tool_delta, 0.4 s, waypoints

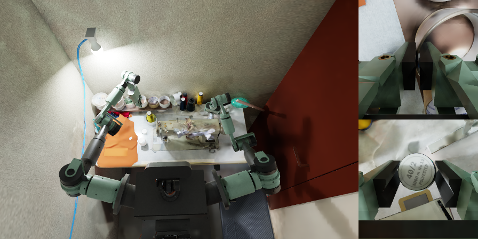R 229 1320 776, 12 93 36, 95 0 -31, 37. L -302 1315 836, 10 99 -2, 14 0 99, 4. Camera 1428, -1 88 48, 100 1 0

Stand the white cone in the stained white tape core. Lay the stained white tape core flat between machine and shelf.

R500500500500500500494 L480485424500500499496
